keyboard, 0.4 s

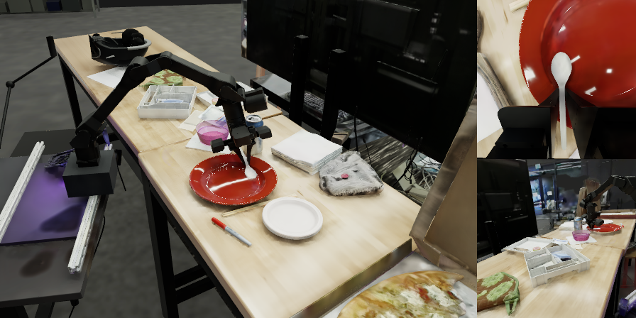R 26 689 1068, 25 94 -24, -96 20 -19, 7. Camera 718, 0 54 84, 100 0 0

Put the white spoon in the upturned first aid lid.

> r11 s1 x7
